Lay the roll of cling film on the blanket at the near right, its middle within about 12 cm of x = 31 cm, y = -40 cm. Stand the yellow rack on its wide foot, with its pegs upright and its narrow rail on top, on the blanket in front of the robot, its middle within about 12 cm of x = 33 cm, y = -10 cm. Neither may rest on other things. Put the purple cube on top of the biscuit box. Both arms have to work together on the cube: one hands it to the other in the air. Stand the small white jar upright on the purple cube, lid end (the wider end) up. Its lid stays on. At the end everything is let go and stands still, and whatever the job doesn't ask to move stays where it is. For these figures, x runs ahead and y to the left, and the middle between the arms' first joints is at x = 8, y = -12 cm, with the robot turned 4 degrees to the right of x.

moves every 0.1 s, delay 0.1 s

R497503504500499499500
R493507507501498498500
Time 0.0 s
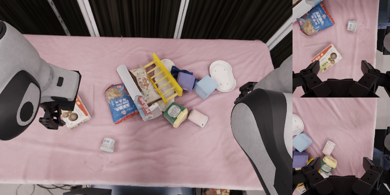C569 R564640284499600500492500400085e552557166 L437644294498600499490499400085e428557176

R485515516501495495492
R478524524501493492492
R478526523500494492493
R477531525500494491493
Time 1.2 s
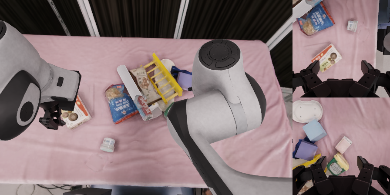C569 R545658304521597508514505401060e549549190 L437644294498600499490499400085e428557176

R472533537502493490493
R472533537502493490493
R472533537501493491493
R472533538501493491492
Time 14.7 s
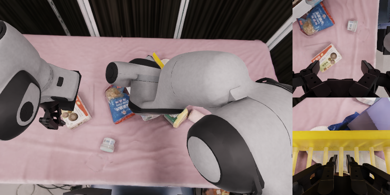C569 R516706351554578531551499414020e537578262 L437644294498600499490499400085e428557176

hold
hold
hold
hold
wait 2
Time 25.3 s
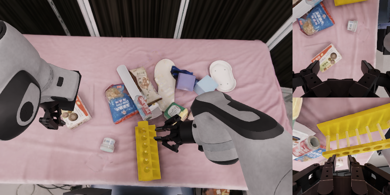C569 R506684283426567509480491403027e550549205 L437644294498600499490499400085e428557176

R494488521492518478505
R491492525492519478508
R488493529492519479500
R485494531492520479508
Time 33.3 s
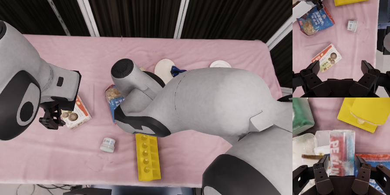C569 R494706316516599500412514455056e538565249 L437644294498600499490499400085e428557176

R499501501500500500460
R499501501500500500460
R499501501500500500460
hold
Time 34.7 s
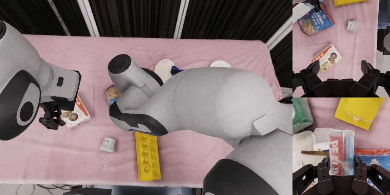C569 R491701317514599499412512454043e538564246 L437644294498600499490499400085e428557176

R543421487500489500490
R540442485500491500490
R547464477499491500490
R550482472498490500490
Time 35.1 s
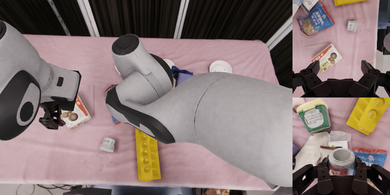C569 R496683317513599499416510447043e541556234 L437644294498600499490499400085e428557176

R553492467497488500490
R544494473498491500490
R544494473499490501490
R545495472499489502490
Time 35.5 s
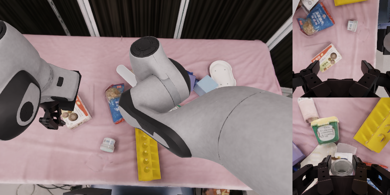C569 R507680312513599497422508438043e545553226 L437644294498600499490499400085e428557176

R549495470499487503490
R542495474500490502490
R543494473501490502490
R543494472501489502490
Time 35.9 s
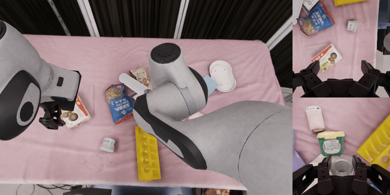C569 R519680305511599495430504428043e548550218 L437644294498600499490499400085e428557176

R547495470500487503490
R540495475501490502490
R541495474501490502490
R542495473500489502490
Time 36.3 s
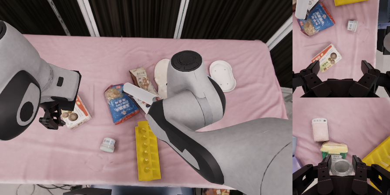C569 R530681299510599493439501421043e550549211 L437644294498600499490499400085e428557176

R545495470500487503490
R537495474500490503490
R539496472500490503490
R540497471500489503490
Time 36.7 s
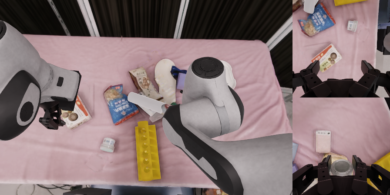C569 R539681295509599492448498415043e552549206 L437644294498600499490499400085e428557176

R545498468500488503490
R537497473500491502490
R539497471500490502490
R541497471500488501490
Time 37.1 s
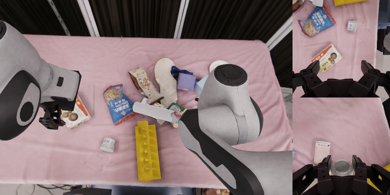C569 R550681288506599491458494409043e554548199 L437644294498600499490499400085e428557176

R546498468500486501490
R539497472500489500490
R540497471500489501490
R541496470500488501490
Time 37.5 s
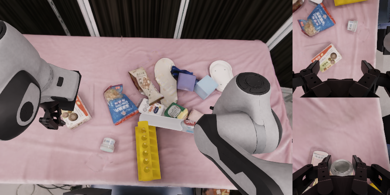C569 R559682283504599489468491406043e556549194 L437644294498600499490499400085e428557176

R546497468499486501490
R537497471499488500490
R537501470499488500490
R536505469498488500490
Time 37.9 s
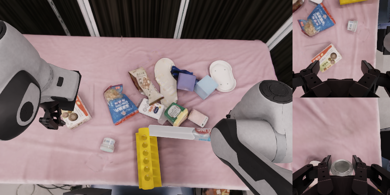C569 R571682277503599488480489403043e558549189 L437644294498600499490499400085e428557176

R538509468498487500490
R536520470498488501490
R531529474499490501490
R523532480500492500490
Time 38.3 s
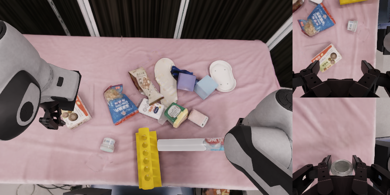C569 R581686271503599486491486401043e559550189 L437644294498600499490499400085e428557176

R515540485500494500490
R509542489499496499490
R506543491499496499490
R504533491498497499490
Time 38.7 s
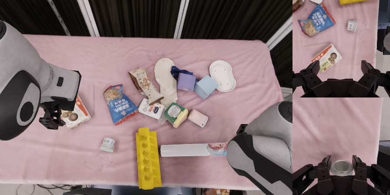C569 R585695268503599488495488401043e560549196 L437644294498600499490499400085e428557176

R504529491498498499490
R504524492
R504520495
R504518496
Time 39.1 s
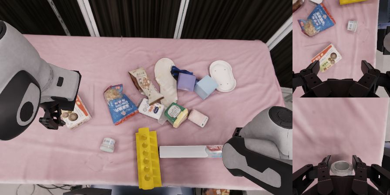C569 R585703267503599486496486401043e562549208 L437644294498600499490499400085e428557176

R504515496
R504514496
R503513497
R503512497
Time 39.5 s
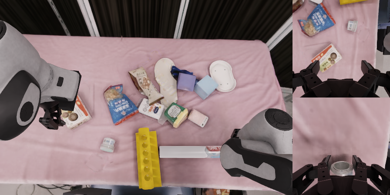C569 R585707267503599486497486401043e563550214 L437644294498600499490499400085e428557176

R503512497
R503509497
R503506497
R502503498
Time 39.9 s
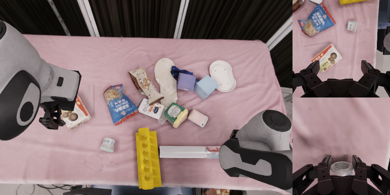C569 R585710267503599485497486401043e563550218 L437644294498600499490499400085e428557176

R502502498
R502501498
R501501498
R500501498
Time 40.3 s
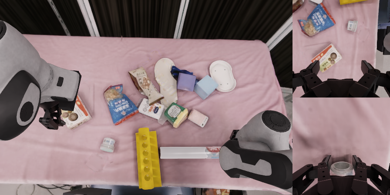C569 R586710267504599486498486401043e563551219 L437644294498600499490499400085e428557176

R499500498
R499500498
R499500498
hold
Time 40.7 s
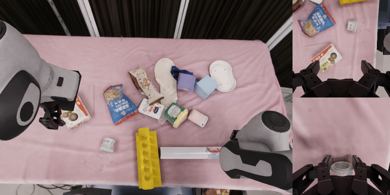C569 R586710266504599486498486401043e563551219 L437644294498600499490499400085e428557176

hold
hold
hold
hold
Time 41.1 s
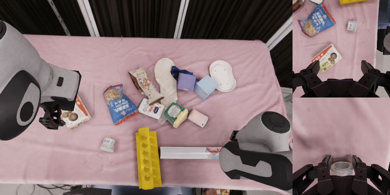C569 R586711266504599486497486401043e564551219 L437644294498600499490499400085e428557176

hold
R500499500501499500525
R500499500501499500525
R500499500500500500525
R500499500500500500520
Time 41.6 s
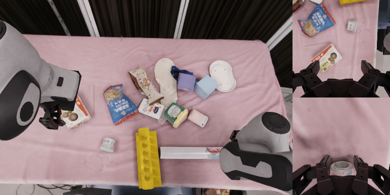C569 R586711266504599486498486401054e564551219 L437644294498600499490499400085e428557176

R499499500500500500508
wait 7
R499493501
R499487502
R495471504500499500500
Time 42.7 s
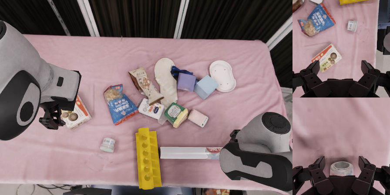C569 R586710266504599487497487401068e563550218 L437644294498600499490499400085e428557176

R492455507500498500500
R477445513500491501500
R463439520502486502500
R454447522502482503500
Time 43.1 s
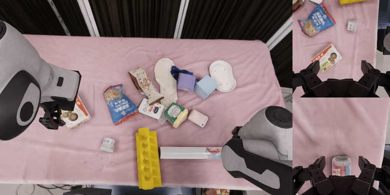C569 R585703267505599486499486401068e562549208 L437644294498600499490499400085e428557176

R450458522502481505500
R452469519501481505500
R453479519499481505492
R453486520498480505492
